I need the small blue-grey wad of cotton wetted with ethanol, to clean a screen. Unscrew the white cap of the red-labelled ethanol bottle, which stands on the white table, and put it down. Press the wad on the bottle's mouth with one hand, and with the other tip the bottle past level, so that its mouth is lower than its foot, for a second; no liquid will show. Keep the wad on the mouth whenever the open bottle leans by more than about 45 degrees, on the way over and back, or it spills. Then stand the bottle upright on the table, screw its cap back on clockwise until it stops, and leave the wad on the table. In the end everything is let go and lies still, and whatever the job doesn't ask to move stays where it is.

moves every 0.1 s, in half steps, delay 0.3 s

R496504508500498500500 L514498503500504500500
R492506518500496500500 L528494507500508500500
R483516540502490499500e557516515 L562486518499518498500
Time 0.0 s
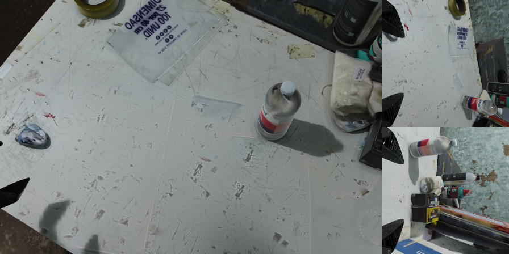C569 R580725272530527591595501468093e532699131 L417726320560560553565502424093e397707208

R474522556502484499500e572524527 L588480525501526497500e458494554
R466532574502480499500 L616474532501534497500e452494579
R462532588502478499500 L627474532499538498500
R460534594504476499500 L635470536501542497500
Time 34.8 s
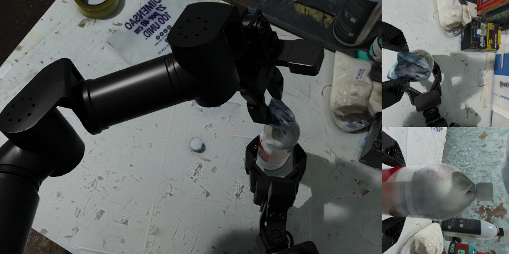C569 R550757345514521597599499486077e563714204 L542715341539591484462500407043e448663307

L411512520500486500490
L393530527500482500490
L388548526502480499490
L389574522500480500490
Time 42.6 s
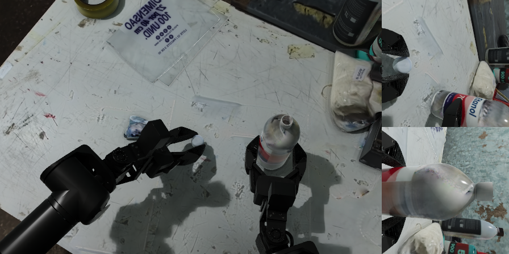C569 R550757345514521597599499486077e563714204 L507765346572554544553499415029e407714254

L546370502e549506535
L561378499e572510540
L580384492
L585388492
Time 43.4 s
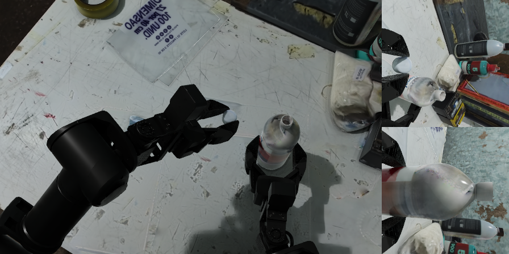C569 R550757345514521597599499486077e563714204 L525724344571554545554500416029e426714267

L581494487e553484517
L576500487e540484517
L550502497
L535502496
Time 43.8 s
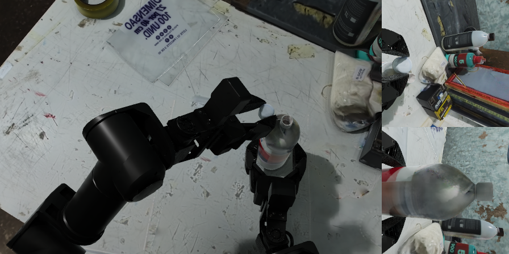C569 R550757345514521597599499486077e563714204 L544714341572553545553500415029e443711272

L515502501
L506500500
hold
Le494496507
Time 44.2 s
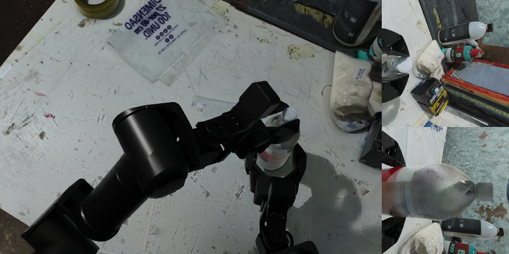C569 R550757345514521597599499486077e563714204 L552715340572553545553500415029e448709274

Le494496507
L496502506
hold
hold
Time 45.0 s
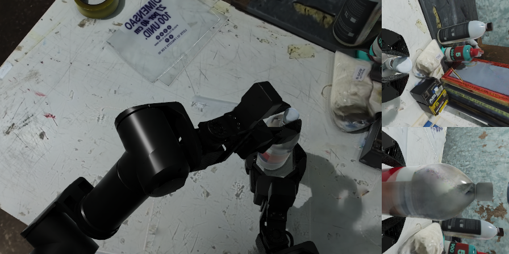C569 R550757345514521597599499486077e563714204 L552715340572553545553500415029e448709274

L500504500
L500510500
L498520501
L498526501e468498512
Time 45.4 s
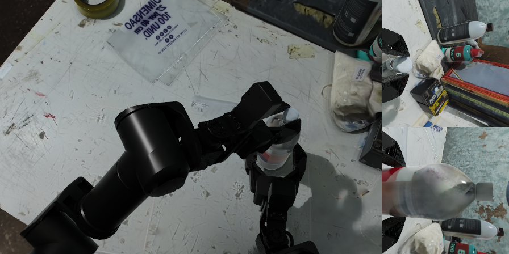C569 R550757345514521597599499486077e563714204 L552715341572553545553500415029e447709275

L497526499e466496517
L493524505
L498518501
L501520497
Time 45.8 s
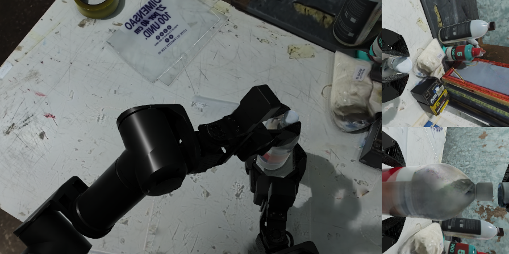C569 R550757345514521597599499486077e563714204 L552718340572553545553500415029e444709275

L499516498e480496509
Re511494507 L499512498e480492514
Re513492506 L499508498501504502490
R498500501500498500490 L500506500
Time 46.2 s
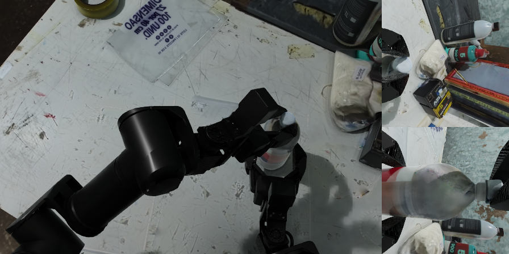C569 R550757345514521597599499486077e564713204 L551722341572553545553500415029e441709276

R498500501501494502490 L501502497500512500490
R498500501501490502490 L501504497500520500490
R496500500500484500490 L499506498500530500490
R496500500500482500490 L499506498501536502490
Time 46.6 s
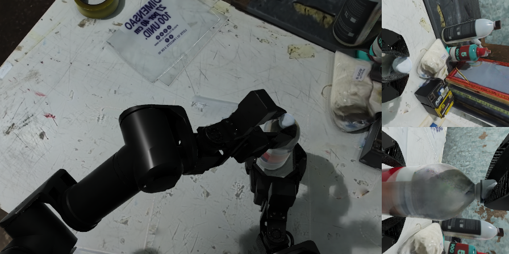C569 R550757345513521597599499487077e565713205 L552723341573553543551500414029e437707279

R496500500500480500490 L499504496501540502490
R494500500500478500490 L499504496501542502490
R494500500500478500490 L499504496501542502490
R496500500500478500490 L499502498501542502490
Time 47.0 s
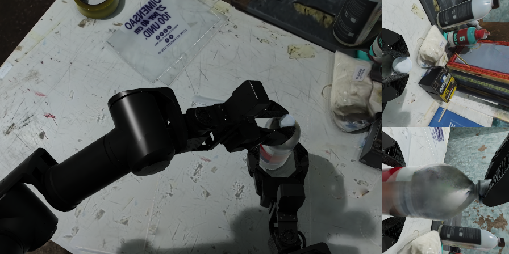C569 R549757345500521598600500500077e569711204 L552723340582552523527500404029e429700288

R496500500500478500490 L499502498501542502490
R496500500500478500490 L499502498501542502490
R496500501500478500490 L501502497501542502490
R498500501500480500490 L501500497500542500490
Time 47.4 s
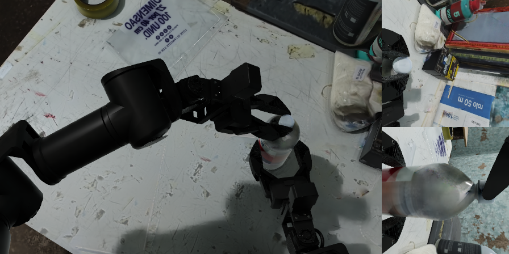C569 R548757345486521597599500514077e572709205 L552724339585553500500500400029e426691295

R500500500500480500490 L503500497500540500490
R500500500500480500490 L503500497500538500490
R503500501500486500490 L505498496500530500490
R503500501500490500490 L504498499501524502490
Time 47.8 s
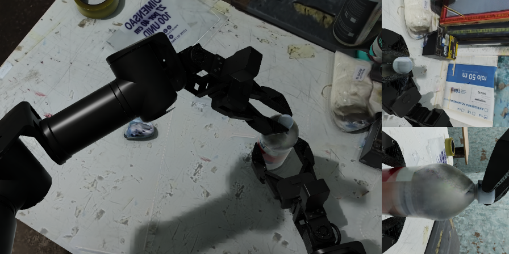C569 R547757345469521593595500532077e575707207 L551724338580553472466500406029e434683300

R502500499500494500490 L503498497501514502490
L506498498500506500490
L503498497
L503498497
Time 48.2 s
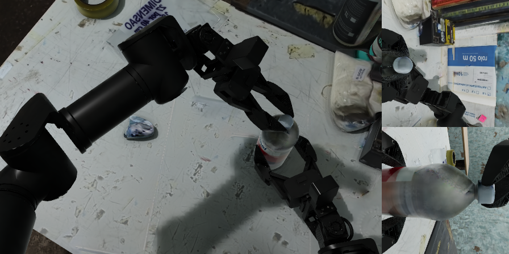C569 R547757345461521590592500540077e575706210 L551724338574553459451500413029e443679302

L503498497
L503498497
L501498497
hold
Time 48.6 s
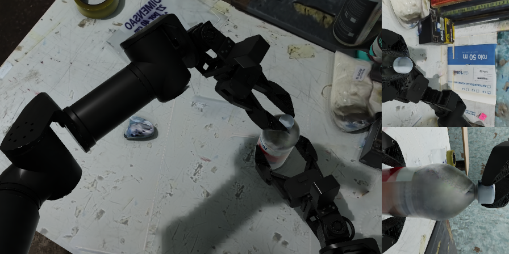C569 R547757345461521590592500540077e575705210 L551724338574553458450501413029e445679302

hold
hold
R498500501500500500516 L501498497500500500527
R498500501500500500516 L501498497500500500527
R500500500500500500515 L500500500500500500524
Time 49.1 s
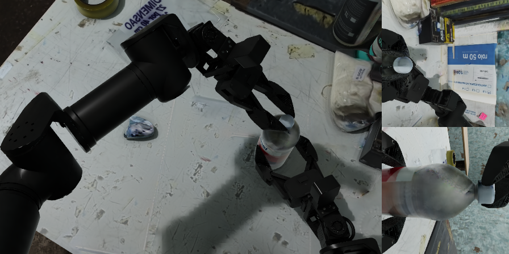C569 R547757344461521590592500540077e575705210 L551724338573553458450501413029e445679302

R500504500498500501507 L497504503498500501511
L499502503
hold
hold
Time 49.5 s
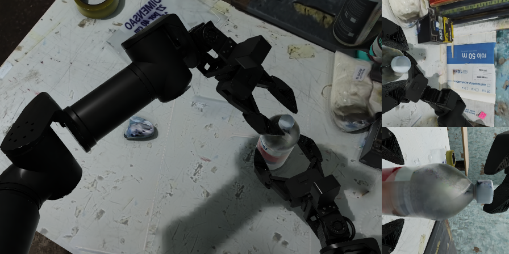C569 R547757345461521590592500540092e575705210 L551723338573553457449500414054e445678302

hold
L493498505
R502500499500504500500 L488492507
R506500493500516500500 L472482517500498500509
R508502488500524500500 L461472523500500500509
R506502476500528500500 L452464531500500500515
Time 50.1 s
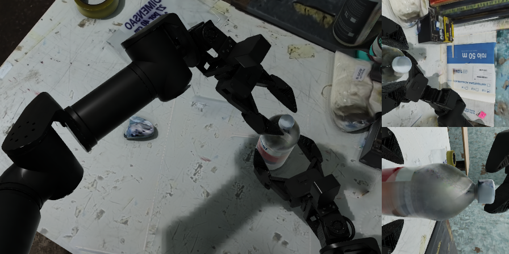C569 R547757345462521590592500539092e576706209 L551723338573553457449500414055e444678303

R506500470500530500500 L450462533502500499510
R503498461500532500500 L450464531502498499513
R501498455500532500500 L455466527500500500509
R495496451501532502500 L467476521500500500508
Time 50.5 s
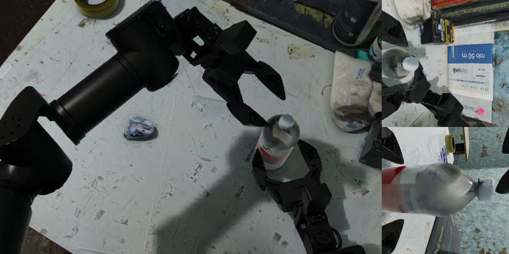C569 R549758342478521595597500522092e576707204 L543718342573553457449500414067e440676304

R491496448501532502500 L478482516500498500505
R484496451501528502500 L488492507
R481496454498526501500 L494496502
R482498468498516501500
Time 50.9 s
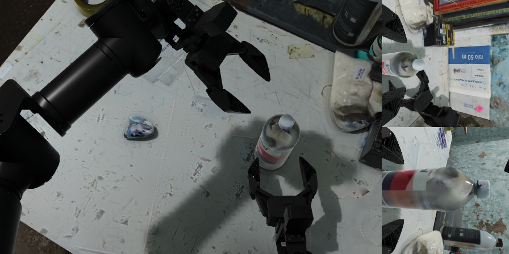C569 R550757334502521598600499498092e574710195 L536712347573553458450500414078e436673305

R483496483501508502500e479512484
R497500492e485508488
hold
R506498500
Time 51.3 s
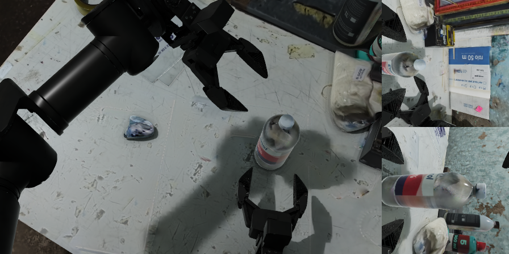C569 R547756327516521596599499484092e571713190 L535712347573553458450500413080e435673305

R504498499
hold
hold
hold
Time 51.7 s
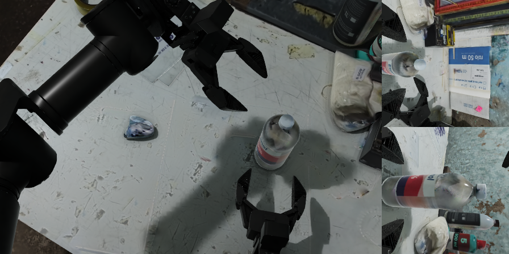C569 R547756326517521596598500482092e569714189 L535712347573553458450500413080e435673305

hold
hold
hold
hold
hold
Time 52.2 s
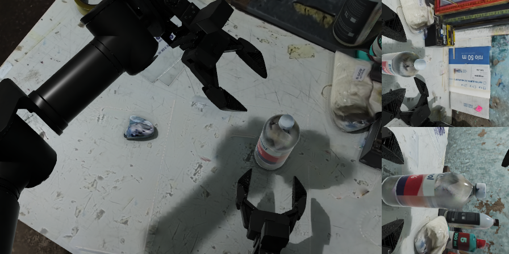C569 R547756326518521596598500482092e569714188 L535712347573553458450500413080e435673305

hold
hold
hold
hold
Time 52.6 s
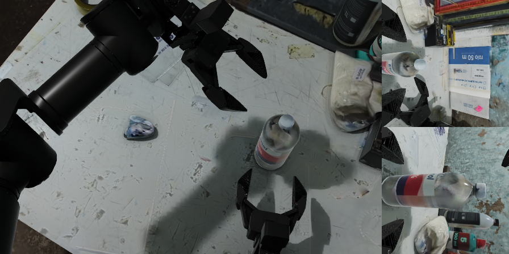C569 R547756326518521596598500482092e569714188 L535712347573553458450500413080e435673305

hold
hold
hold
hold
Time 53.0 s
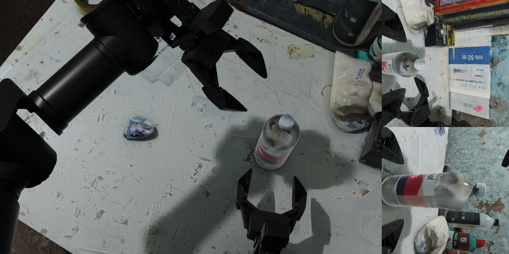C569 R547756326518521596598500482092e569714188 L535712347573553458450500413080e435673305

done
